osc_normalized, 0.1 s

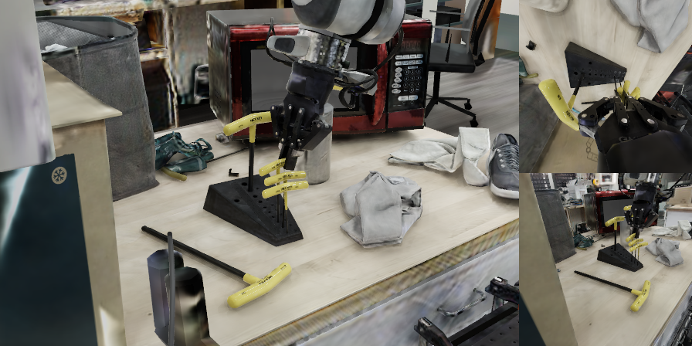R 475 154 133, 1 34 -94, -100 -4 -2, 12. Camera -276 772 533, 74 -55 -40, -60 -80 0

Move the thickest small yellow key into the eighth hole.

[-0.003, -0.003, -0.001, 0.000, 0.000, 0.000, 1.00]
